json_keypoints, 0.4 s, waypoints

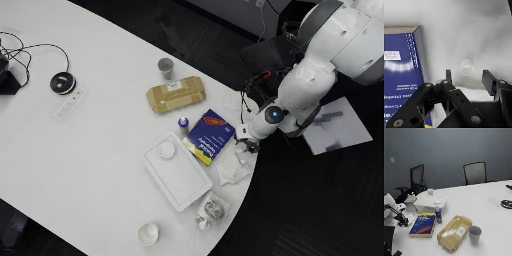R 387 166 61, 16 8 -98, -41 91 0, 50. Camera 698 256 1096, -11 -26 -96, -92 39 0
{"arm": {"points": [367.2, 156.6, 178.9, 400.9, 133.9, 60.7, 372.2, 197.7, 61.0]}}

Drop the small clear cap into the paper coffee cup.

{"arm": {"points": [370.0, 166.1, 135.7, 406.4, 144.5, 18.1, 377.8, 208.3, 18.3]}}
